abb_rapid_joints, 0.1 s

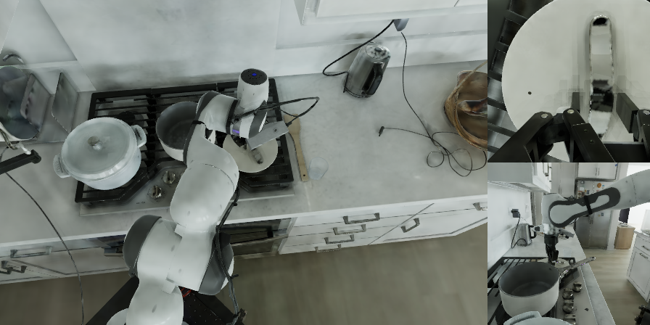R joints 6 26 15 -86 -6 111 -48, 649 212 87, -2 0 -100, -93 36 1, 40. Camera 195 -135 1050, 35 29 -89, 64 -77 0
MoveAbsJ [5.6,26.2,15.4,-86.2,-6.5,111.0,-47.7], vmax, fine, tool0;
g_MoveTo 40.4;

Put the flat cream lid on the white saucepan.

MoveAbsJ [5.3,25.0,15.4,-88.4,-6.5,112.7,-47.3], vmax, fine, tool0;
g_MoveTo 0.5;
